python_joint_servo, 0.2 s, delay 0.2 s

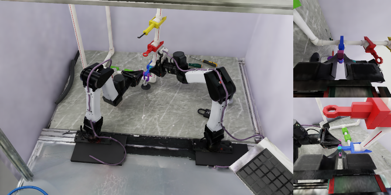R joints 34 94 56 26 -31 -6, 349 32 203, 41 89 -18, 91 -42 0, 11. L joints -26 103 22 81 -5 -89, 371 97 153, 93 -37 1, -2 -1 100, 19. Camera -740 -45 1165, 67 7 -74, 9 -100 -1
right.servo_j([0.595, 1.649, 0.977, 0.451, -0.535, -0.111])
right.gripper.move(0.011)
left.servo_j([-0.458, 1.797, 0.388, 1.408, -0.085, -1.551])
left.gripper.move(0.019)

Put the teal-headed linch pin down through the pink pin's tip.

right.servo_j([0.597, 1.654, 0.975, 0.439, -0.530, -0.128])
right.gripper.move(0.000)
left.gripper.move(0.000)
